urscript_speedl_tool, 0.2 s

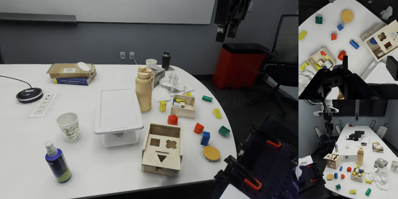R 220 117 475, 3 100 -3, -72 0 -70, 66. Camera 611, 2 58 81, 100 -4 0

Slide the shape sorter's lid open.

speedl(in_tool([-0.086, 0.096, 0.227, 0.01, -0.03, 0.11]), a=5)
rq_move(185)
